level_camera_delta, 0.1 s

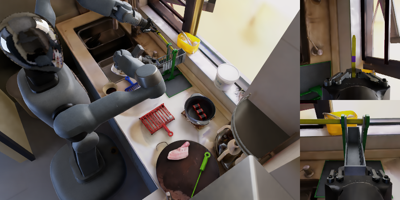R 61 1024 914, 69 60 40, 50 0 -86, 50. L 41 931 1111, 62 71 34, 62 -71 35, 10. Camera 1413, 0 84 54, 100 0 0

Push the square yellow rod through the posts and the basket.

R500500500500500500460 L503500496500500500490
